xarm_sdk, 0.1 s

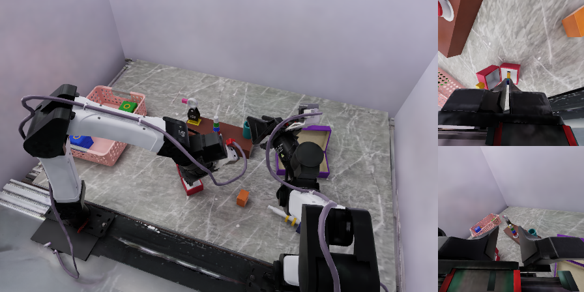R 324 -128 248, 72 65 24, 69 -62 -38, 48. L 206 20 68, 41 -7 -91, -70 -67 -26, 7. Camera -211 -204 799, 59 21 -78, 33 -95 -1
right.set_servo_cartesian([324.3, -127.6, 248.5, -57.9, -63.1, -77.1])
right.set_gripper_position(463)
left.set_servo_cartesian([206.0, 20.3, 68.2, -163.8, -18.9, -51.6])
left.set_gripper_position(63)

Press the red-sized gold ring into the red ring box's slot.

right.set_servo_cartesian([324.3, -127.5, 248.5, -57.8, -63.1, -77.1])
right.set_gripper_position(466)
left.set_servo_cartesian([202.7, 18.3, 63.2, -173.2, -19.3, -49.5])
left.set_gripper_position(0)
